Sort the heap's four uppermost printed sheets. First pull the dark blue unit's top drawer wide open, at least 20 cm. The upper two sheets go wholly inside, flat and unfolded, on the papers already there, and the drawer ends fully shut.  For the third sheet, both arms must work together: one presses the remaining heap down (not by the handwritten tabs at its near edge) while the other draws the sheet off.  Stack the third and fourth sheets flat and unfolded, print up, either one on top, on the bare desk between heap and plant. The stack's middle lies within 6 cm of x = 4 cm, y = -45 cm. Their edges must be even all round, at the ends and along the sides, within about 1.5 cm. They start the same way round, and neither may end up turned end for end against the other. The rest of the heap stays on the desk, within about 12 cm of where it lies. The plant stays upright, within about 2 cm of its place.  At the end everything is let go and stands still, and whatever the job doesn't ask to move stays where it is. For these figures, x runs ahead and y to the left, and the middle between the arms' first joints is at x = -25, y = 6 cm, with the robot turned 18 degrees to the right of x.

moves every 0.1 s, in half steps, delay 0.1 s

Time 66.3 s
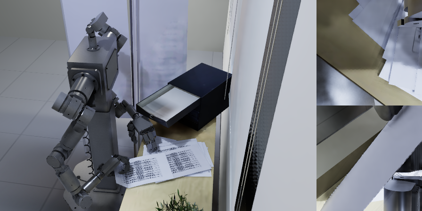C534 R455840587562578504425561476000e379778551 L478837642489599496583506444095e400770719

R497476496
R496476495
R495476497
R495476497
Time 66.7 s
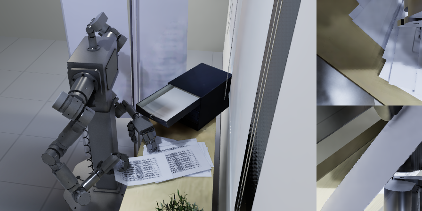C534 R454835587562578505425561476000e374776553 L478837642489599496583506444095e400770719

R497486498
hold
hold
hold
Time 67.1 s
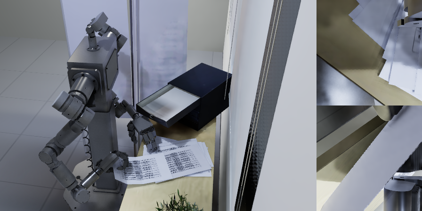C534 R454833586562578505425562476000e371775553 L478837642489599496583506444095e400770719

hold
R504500497e502502497
R511494492501496503500e498500492
R519484486499492506500e492496486
R529474482498492508500e487492482
R534462480500492509500e483490477
